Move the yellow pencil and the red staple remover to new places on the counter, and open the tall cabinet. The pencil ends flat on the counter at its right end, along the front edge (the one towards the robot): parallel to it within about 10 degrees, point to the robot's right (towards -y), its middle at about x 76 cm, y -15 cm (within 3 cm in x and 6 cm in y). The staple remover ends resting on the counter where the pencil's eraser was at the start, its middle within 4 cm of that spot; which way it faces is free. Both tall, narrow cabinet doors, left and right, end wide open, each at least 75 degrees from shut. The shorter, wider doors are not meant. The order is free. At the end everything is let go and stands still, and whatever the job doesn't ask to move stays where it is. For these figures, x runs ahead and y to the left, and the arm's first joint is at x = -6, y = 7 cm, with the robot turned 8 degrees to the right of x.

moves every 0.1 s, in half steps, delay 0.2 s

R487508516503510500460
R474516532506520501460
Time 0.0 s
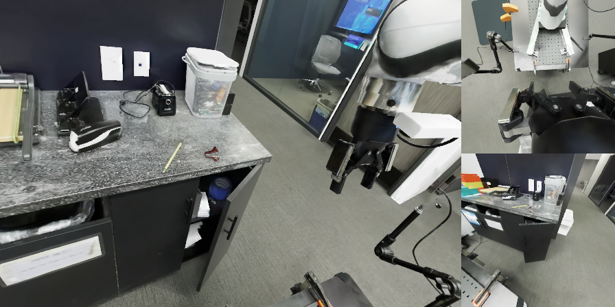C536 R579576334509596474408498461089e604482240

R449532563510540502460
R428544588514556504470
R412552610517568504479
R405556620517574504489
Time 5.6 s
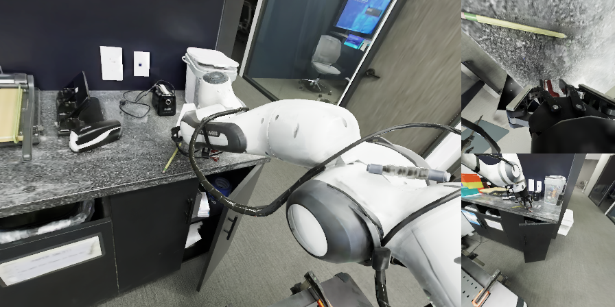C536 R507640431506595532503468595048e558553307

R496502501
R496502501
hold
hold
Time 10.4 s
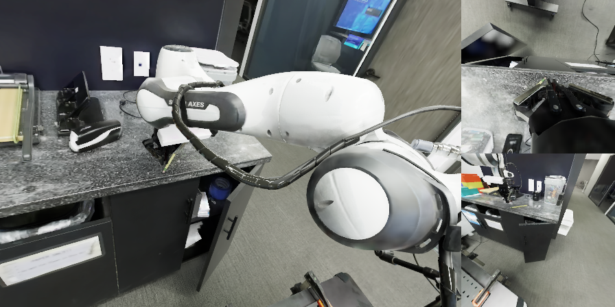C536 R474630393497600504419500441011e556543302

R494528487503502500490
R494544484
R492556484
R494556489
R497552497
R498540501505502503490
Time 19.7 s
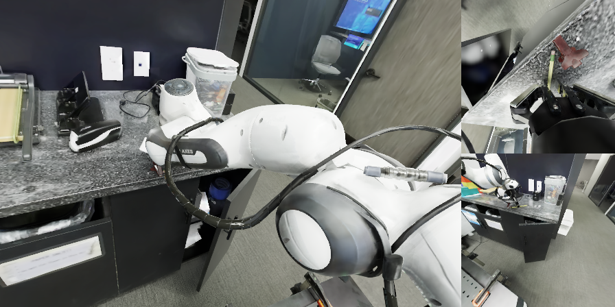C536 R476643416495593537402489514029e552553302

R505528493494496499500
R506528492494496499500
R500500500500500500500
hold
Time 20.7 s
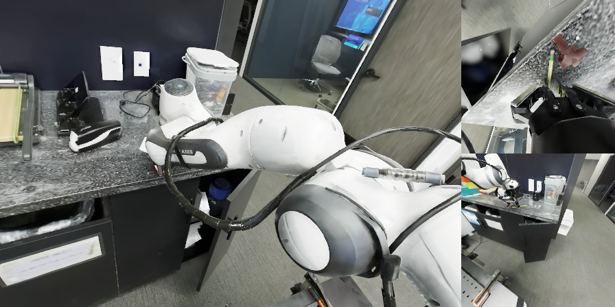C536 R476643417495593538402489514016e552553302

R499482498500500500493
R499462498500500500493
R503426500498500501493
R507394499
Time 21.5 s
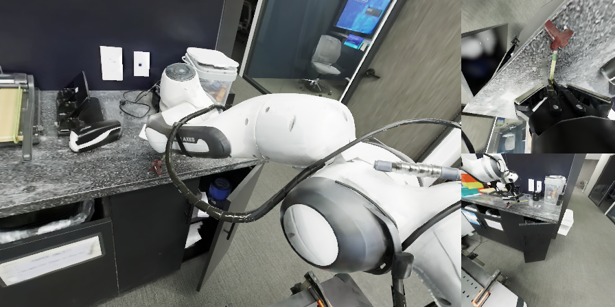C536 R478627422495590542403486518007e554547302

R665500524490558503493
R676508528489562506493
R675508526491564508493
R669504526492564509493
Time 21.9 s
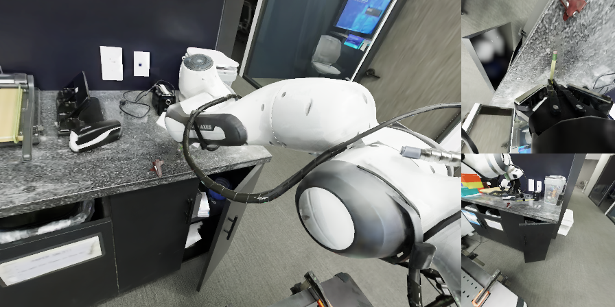C536 R500626431506590543411485544007e558542303

R658502522492560509493
R647502518490558510493
R632502512490554510493
R621504511492552509493
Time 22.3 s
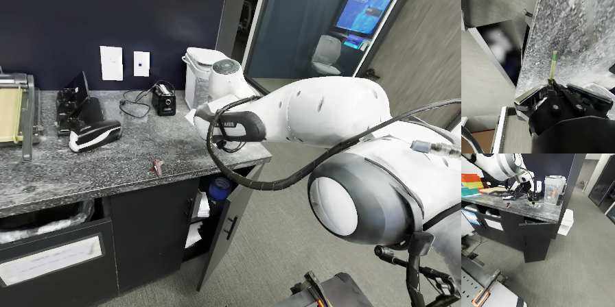C536 R521627438514590541426482565007e562541306

R599520509491544508493
R582538508491538508493
R549558503492526506493
R528572500494516505493
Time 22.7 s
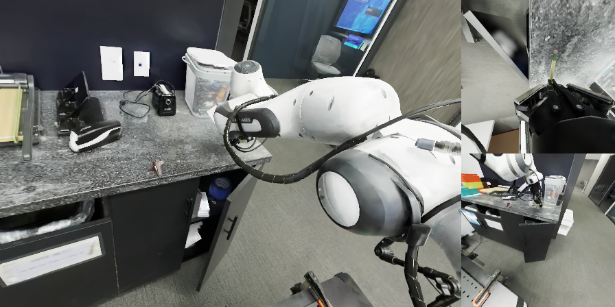C536 R539628442520591536444480580007e566542308

R509572495494508505493
R499564496495504504493
R494546499497502505493
R495534504499502506493
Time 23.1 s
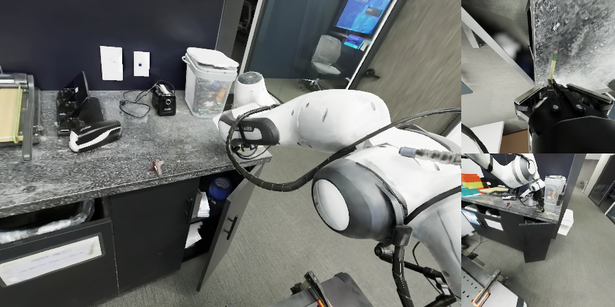C536 R543638441522592533449482584007e567547310

R498520504499502506493
R500510503498502507493
R500504503497502505493
R500502503497502505493
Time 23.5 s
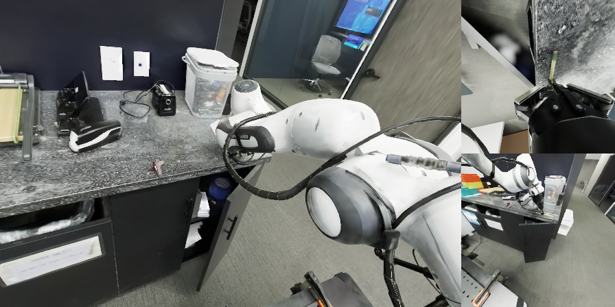C536 R542642442522591534449482584007e567550311

R500504500497502505493
R500506497497502505493
R502504496
R502502496
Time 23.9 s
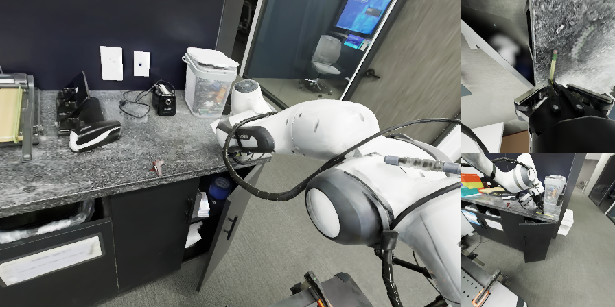C536 R542642442522592534450481584007e567551311

R499502496
R499504496
R499504496
R499504496
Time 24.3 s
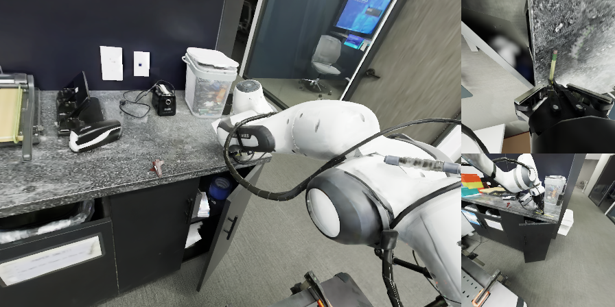C536 R543642442521592534451480585007e567551311

R498504494
R498502494
R499502496
R499502496
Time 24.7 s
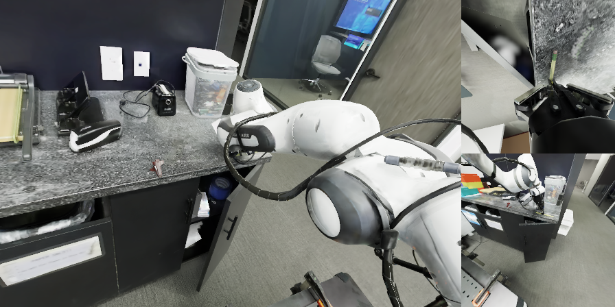C536 R543642442521592533450481584007e567551311

R499502496
R499502496
hold
hold
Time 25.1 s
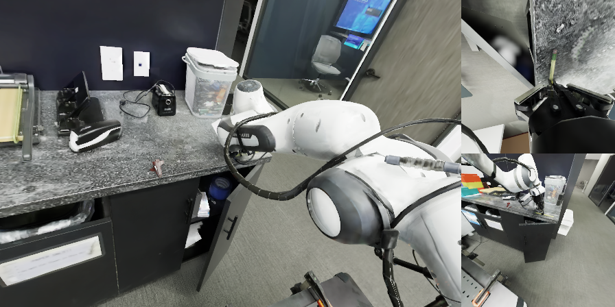C536 R543643442520592533450481584007e567551311

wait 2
R500500497500500500521
R500500497500500500521
R500500497500500500520
R503502497499502498511
R505504496
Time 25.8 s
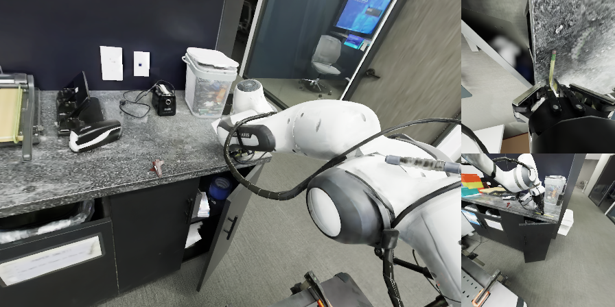C536 R542642442520592533450481584027e567551311

R505504496
R505504496
R505504496
R505504496
R505504496
R505504496
R505504496
R503482495
R502458493
R491446471497490500500
R482434450497476503500
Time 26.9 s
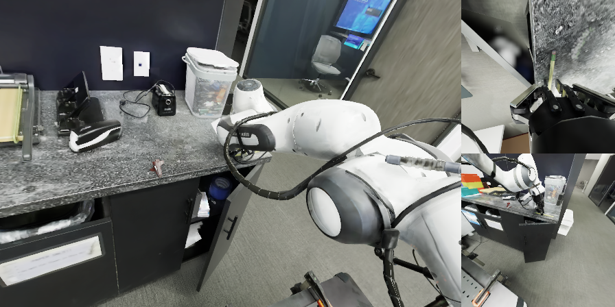C536 R542642442520593532450482585029e567549311

R466448409494458505500
R455464374492442506500
R448484340491432508500
R449496319491426508500
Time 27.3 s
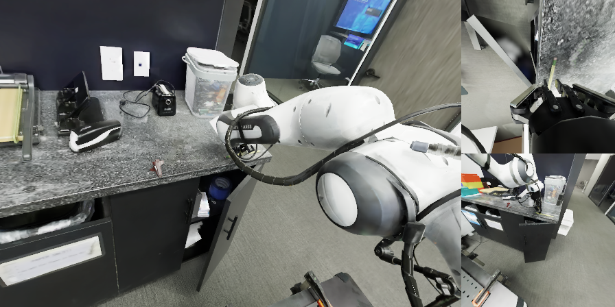C536 R534637432511594531434483573029e567536306

R466518331492430506500
R481534355492436506500
R502564408497448505500
R514588454499458506500
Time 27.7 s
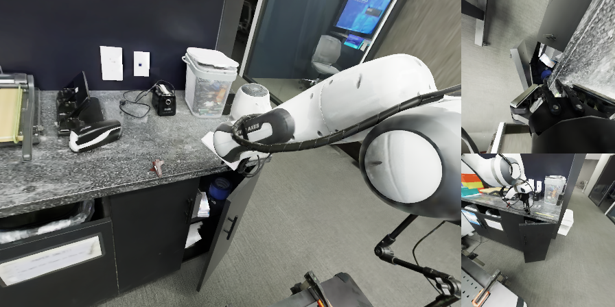C536 R525644408497597525414485548029e570524302

R528588484504468505500
R533582502505474503500
R541550505507482502500
R542520504508486501500
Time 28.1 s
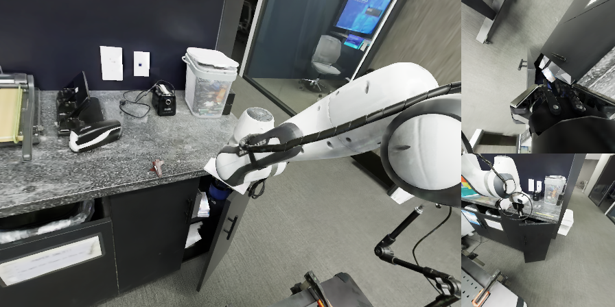C536 R527658400492598520407485534029e574524304

R562498490507482496500
R580488478508478494500
R615482460504470489500
R644480445503464485500
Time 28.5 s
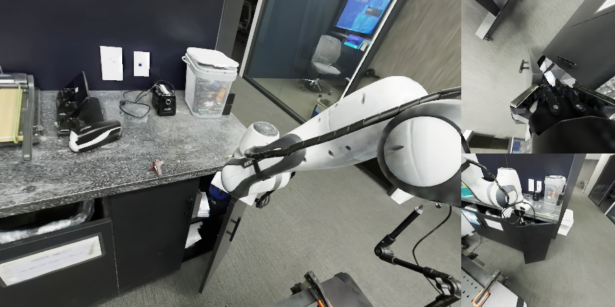C536 R532661398491598519405486527028e577524305

R668480446500462484500
R682480450500464484500
R687478465500468487500
R687478478500472487500
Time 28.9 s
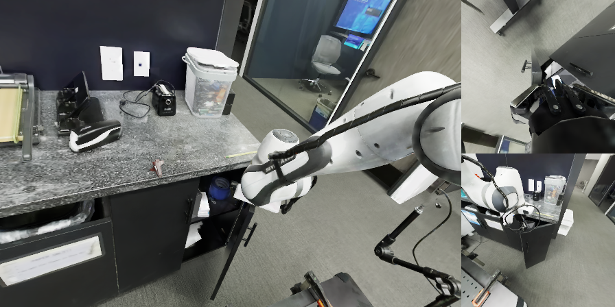C536 R551662390494599514401493510028e586518304

R674476496500478490500
R663476508498484491500
R639478517498488494500
R621478524498492494500
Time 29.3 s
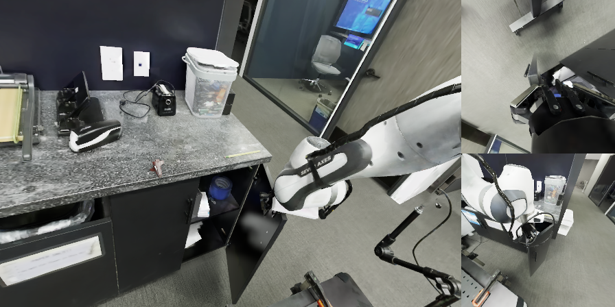C536 R579661387497599510400497498028e598514303

R595480527499496496500
R575480531
R548482530
R530484527
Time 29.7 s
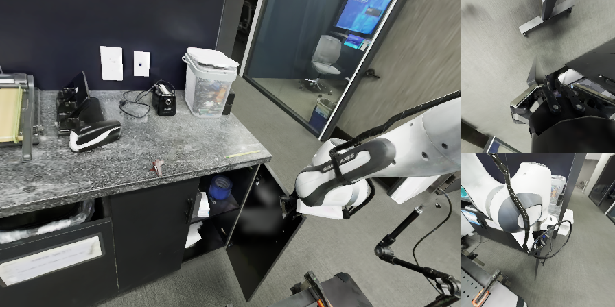C536 R592661387498600507400498496028e604513303

R519486523
R516486523
R517488520
R517492514
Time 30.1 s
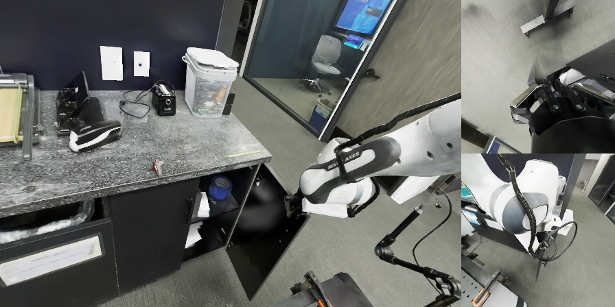C536 R593660389498600508400498496028e606513303

R515496508
R510498502
R504500499
hold
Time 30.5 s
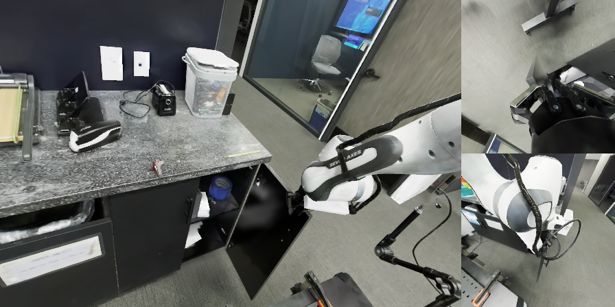C536 R595659391499600509400499496028e606513303

hold
hold
hold
R479504497502496499516
R458504496504494499516
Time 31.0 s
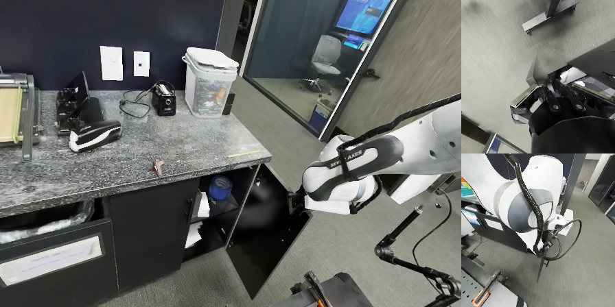C536 R595659391499600509400499495030e606513303

R418508495511486501513
R387510495518482503500
R357514494525478505500
R340516492528476505500
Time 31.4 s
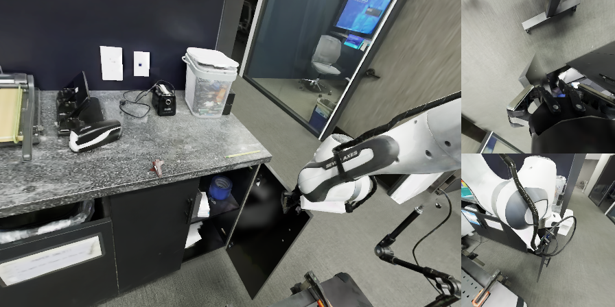C536 R587659391498599512401500488045e602514303

R332520491529474507500
R330520493530474509500
R331524500529474510500
R335528507528476508500
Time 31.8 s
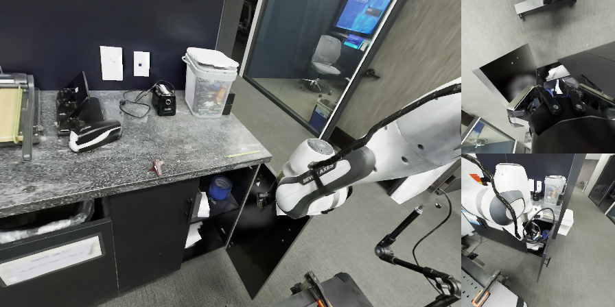C536 R559660389492597525404500471045e590516303

R338536520526478510500
R338544536525480511500
R336550547523480512500
R339554553523482512500
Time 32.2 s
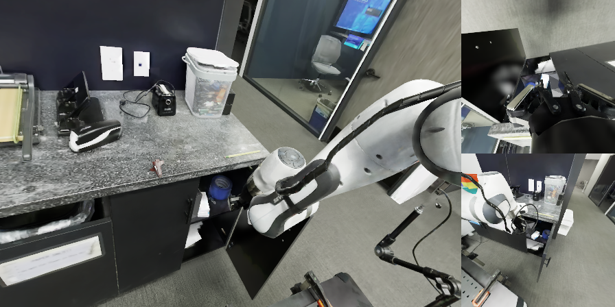C536 R534664389485593533409500459045e577522304

R351560558523482512500
R360564559521484513500
R386572560517490512500
R409580562513494510500
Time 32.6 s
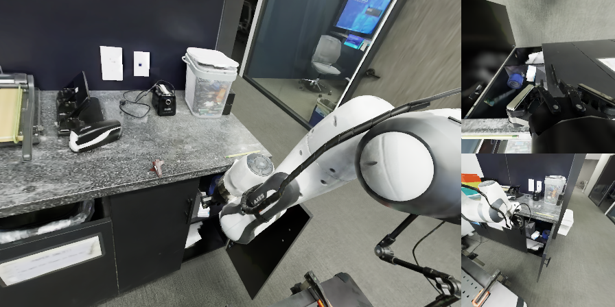C536 R512670394478590538414501449045e567534306

R436580561512498508500
R453580557508500506500
R467568548505502506500
R474558540504502505500
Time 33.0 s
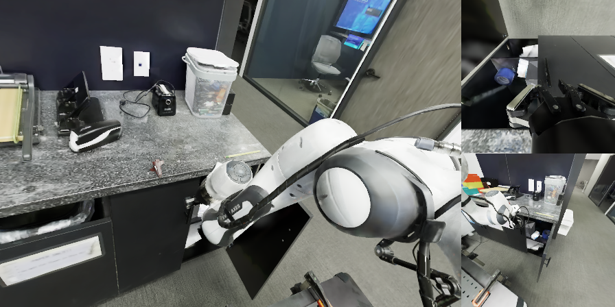C536 R504680400475588541415501447045e563547308

R480540529504502505500
R485526520
R490516513
R494512508
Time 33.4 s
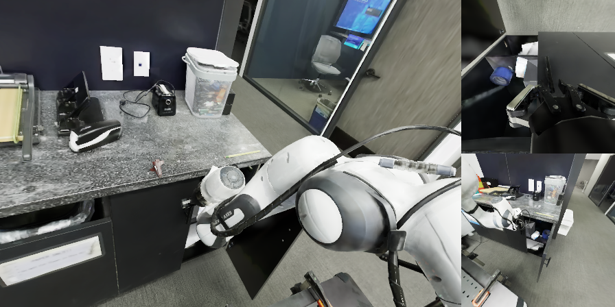C536 R502685403475587542415501447045e562554309

R494510505
R495510504
R497510503
R496508501
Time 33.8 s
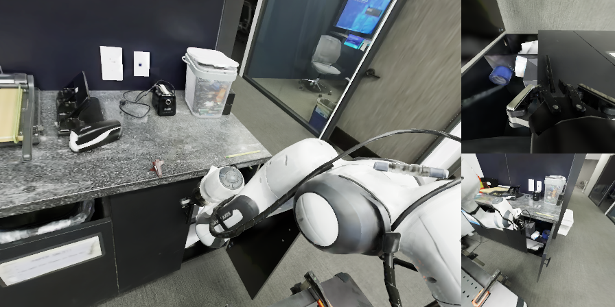C536 R501685404475587543415501447045e562556309

R497504500
hold
hold
hold
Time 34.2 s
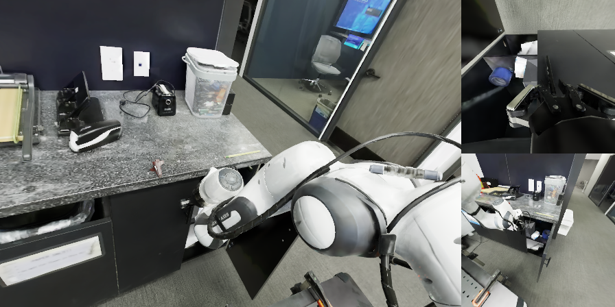C536 R501687404474587543415500448045e562558309

hold
hold
hold
R500498500500500500460
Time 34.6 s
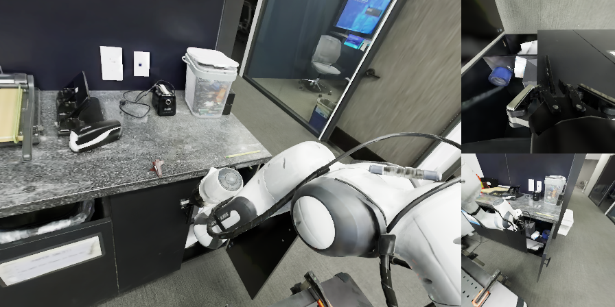C536 R501686404474587543415500448045e562558309

R499498498500500500460
R499498498500500500460
R499498498500500500468
R504498489498500501477
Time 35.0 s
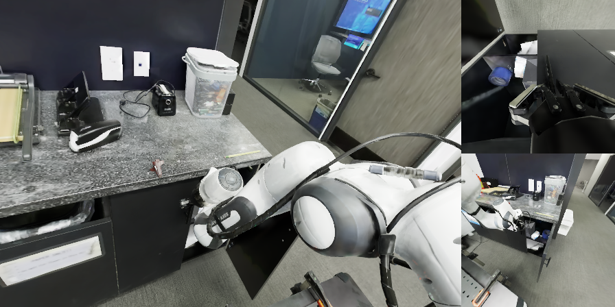C536 R501686404474587543415500448023e562558309

R508498478497500500487
R515498456496500498487
R523498437493498498487
R530498405489496493490
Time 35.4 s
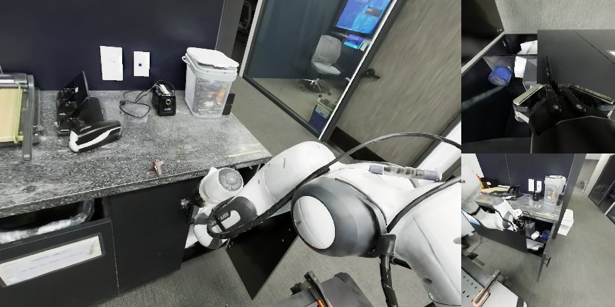C536 R501686404474586543415500448013e562557309

R536498377487494490490
R537498350484492487490
R531498331483490486490
R523498330483488486490
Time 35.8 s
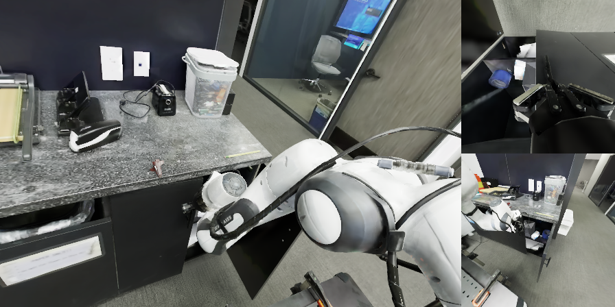C536 R505686394474588540416499446013e561551308

R514498338483488486490
R505498358485490489490
R499498379487490490490
R495500413491494495490
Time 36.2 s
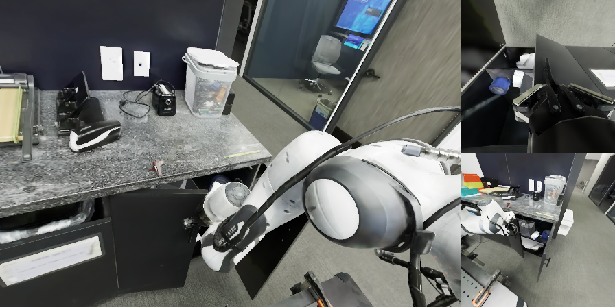C536 R507686379477591535418500443014e559543305

R494500440495496497490
R493502457
R495502465
R494502468
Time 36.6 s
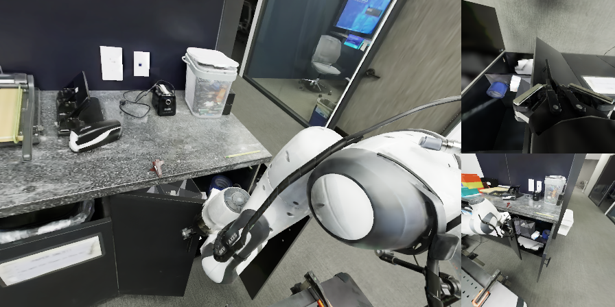C536 R507686372477592532419500441013e558539302

R494502471
R494502471
R494502471
R494502471496498498516
R494502471496498498516
R494502471496498498516
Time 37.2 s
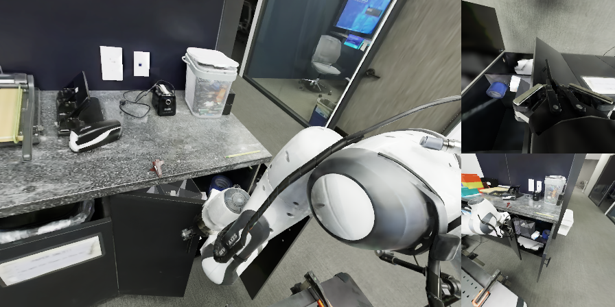C536 R507686372477592532419500441013e557539302

R499502477497498497507
R504500483
R505500488
R504500492
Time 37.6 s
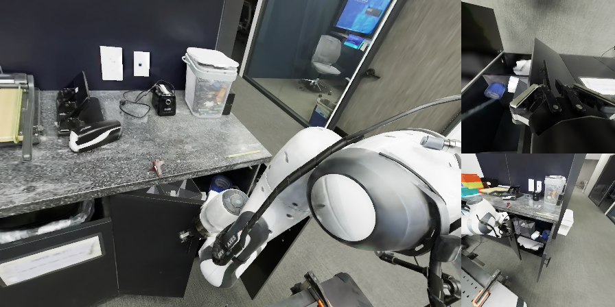C536 R506686369477592531420500440029e557539302

R505500496
R506500501
R505500503
R505500503
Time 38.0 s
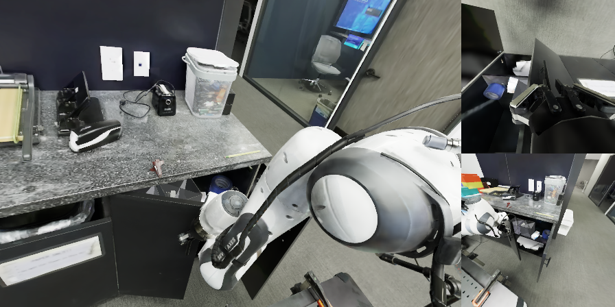C536 R506686367477593530420500440029e556538301

R509480498
R511458494
R511416491497502497500
R510378487495500497500
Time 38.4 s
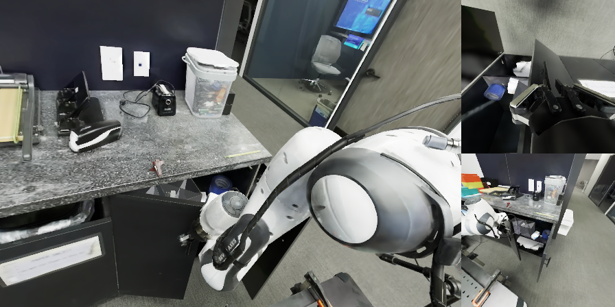C536 R507686367478593530420500440029e557536300

R509342482491500492500
R506316476487500490500
R509316480485498492500
R510326484485498492500
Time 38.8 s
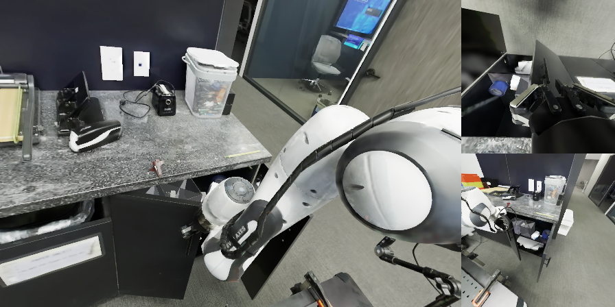C536 R507666366482595527419501441029e563521295

R511368517489498493500
R510406546492500496500
R500452591494504499500
R488482630497506503500
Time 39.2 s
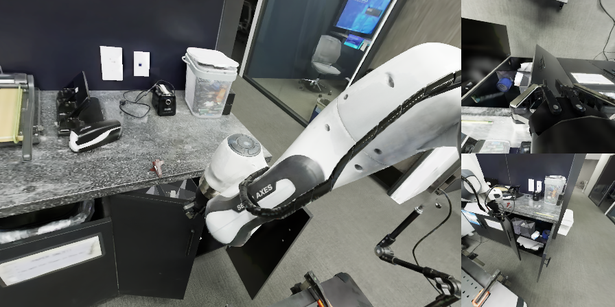C536 R509646368486596522418502443029e571509291

R478510640498506504500
R469534638498506504500
R466572601497504505500
R467598569497500505500
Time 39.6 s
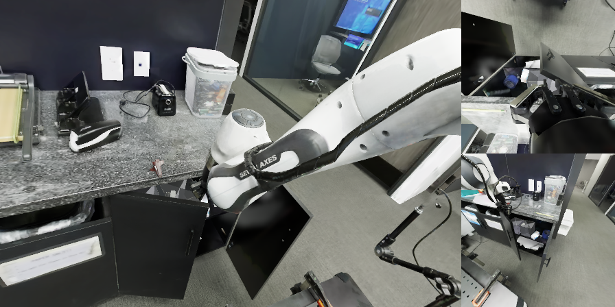C536 R510644383489597523415503447029e572513294

R473596533497498505500
R478580511499496506500
R479544497501494507500
R479522481502492506500
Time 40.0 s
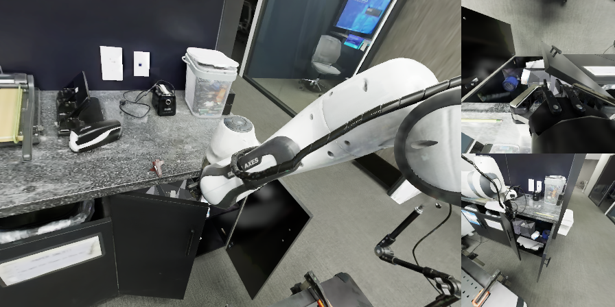C536 R509656386489597521415502448029e570520300

R483506454500490503500
R488498429498488501500
R489494392496484501500
R490490366494482499500
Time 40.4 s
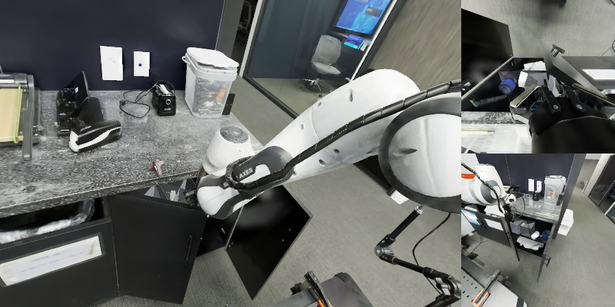C536 R507660380489598519416501446029e568521299

R480486348493478498500
R470484338493474495500
R454482341493472495500
R442482345493472498500
